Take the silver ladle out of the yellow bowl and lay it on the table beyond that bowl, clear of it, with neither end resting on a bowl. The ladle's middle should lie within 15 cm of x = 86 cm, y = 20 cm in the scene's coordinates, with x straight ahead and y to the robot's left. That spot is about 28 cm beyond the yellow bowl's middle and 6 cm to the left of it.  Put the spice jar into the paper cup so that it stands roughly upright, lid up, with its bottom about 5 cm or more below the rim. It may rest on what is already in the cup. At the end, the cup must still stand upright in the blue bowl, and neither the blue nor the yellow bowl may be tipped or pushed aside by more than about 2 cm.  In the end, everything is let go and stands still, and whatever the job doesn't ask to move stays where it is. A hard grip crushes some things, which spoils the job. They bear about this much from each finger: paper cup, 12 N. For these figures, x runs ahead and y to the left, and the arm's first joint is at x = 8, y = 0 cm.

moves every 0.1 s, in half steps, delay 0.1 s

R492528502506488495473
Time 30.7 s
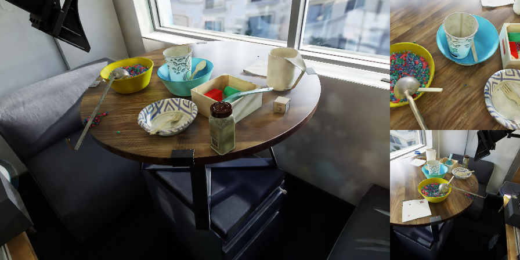C536 R432536391553567551567503426073

R481556503515478490473
R480558501513478491484
R479568504515474490506
R484562517521468485500
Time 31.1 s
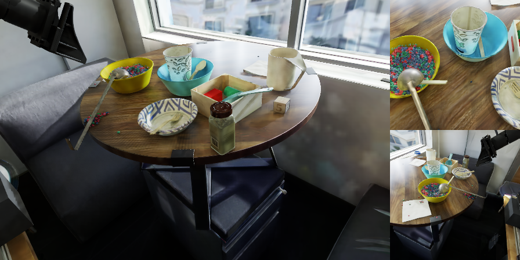C536 R429543390552563558572504431047

R488550515518472486500
R482556514520468486500
R483556520524464481500
R485548514520472483500
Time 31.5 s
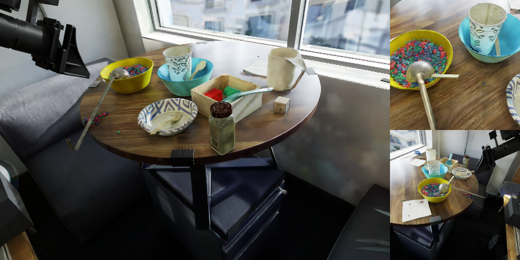C536 R426552391547555569580506441047

R480552513518470486500
R485538519520470483500
R485542514520472483500
R485534510514478488500
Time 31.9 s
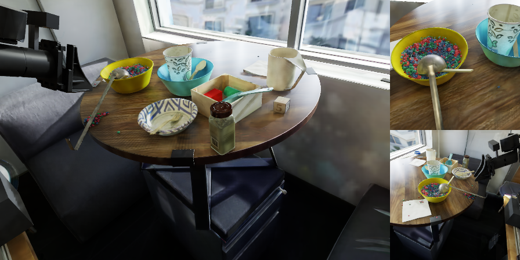C536 R423561391541546579587506452047

R487526509512480489500
R491522509512482489500
R487534505509484491500
R483542502505484497500
